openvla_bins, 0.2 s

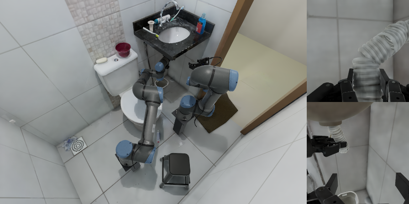R 366 -369 1315, -38 -57 73, 92 -34 21, 87. L 195 -502 1460, 48 -63 62, -87 -42 25, 41. Camera 1570, -1 -56 -83

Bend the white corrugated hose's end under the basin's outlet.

128 128 128 128 128 128 254 126 126 125 134 121 123 0
